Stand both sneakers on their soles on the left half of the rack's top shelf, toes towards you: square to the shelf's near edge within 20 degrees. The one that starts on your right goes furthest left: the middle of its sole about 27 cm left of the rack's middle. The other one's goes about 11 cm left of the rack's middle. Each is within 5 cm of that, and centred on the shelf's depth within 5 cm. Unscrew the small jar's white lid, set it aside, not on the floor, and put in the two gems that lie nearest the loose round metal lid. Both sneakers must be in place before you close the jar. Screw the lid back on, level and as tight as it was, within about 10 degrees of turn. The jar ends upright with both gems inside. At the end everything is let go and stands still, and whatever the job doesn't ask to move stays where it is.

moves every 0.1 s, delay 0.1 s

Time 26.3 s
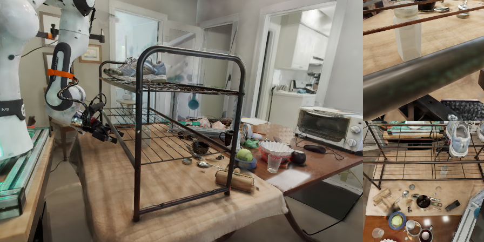C514 R438579466593537503503500400089e388437444

R524501517500485493500
R521499516500486493500
R518498515501487493500
R517498513501488494500
R516497512501488494500
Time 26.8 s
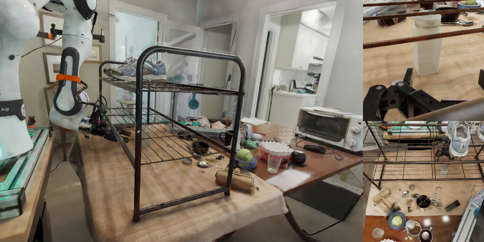C514 R446579472594530519520500402089e389440446

R515496510501488495500
R513496507501488495500
R511495504501488495500
R509495502501488495500
R507495502501488495500
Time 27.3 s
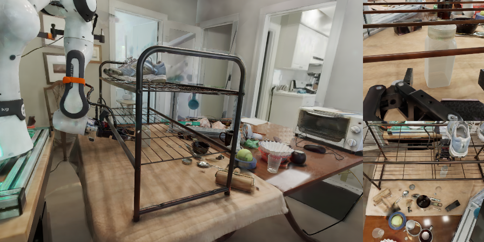C514 R451578476592524532533500406089e388442447

R505496500501491497500
R503497499500494498500
R502497498500496499500
R502497498
R502498497
